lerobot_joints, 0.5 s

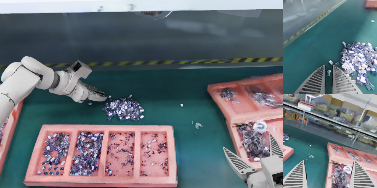R joints -156 6 5 -167 -21 -23 17, 360 -258 164, 93 0 -37, 12 -94 31, 119. L joints 30 46 56 -64 -28 29 -53, 682 198 22, 35 -54 -76, -84 -55 0, 17. Camera 10 46 796, 66 -1 -75, -3 -100 -1
{"right_j1.pos": -156.2, "right_j2.pos": 6.2, "right_j3.pos": 4.9, "right_j4.pos": -167.5, "right_j5.pos": -20.9, "right_j6.pos": -23.1, "right_j7.pos": 16.8, "right_grip.pos": 99, "left_j1.pos": 30.3, "left_j2.pos": 45.8, "left_j3.pos": 56.3, "left_j4.pos": -64.4, "left_j5.pos": -27.8, "left_j6.pos": 28.9, "left_j7.pos": -53.0, "left_grip.pos": 14}

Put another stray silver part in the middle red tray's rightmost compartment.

{"right_j1.pos": -156.2, "right_j2.pos": 6.2, "right_j3.pos": 4.9, "right_j4.pos": -167.5, "right_j5.pos": -20.9, "right_j6.pos": -23.1, "right_j7.pos": 16.8, "right_grip.pos": 99, "left_j1.pos": 30.9, "left_j2.pos": 45.8, "left_j3.pos": 56.2, "left_j4.pos": -64.5, "left_j5.pos": -27.8, "left_j6.pos": 28.6, "left_j7.pos": -52.3, "left_grip.pos": 0}
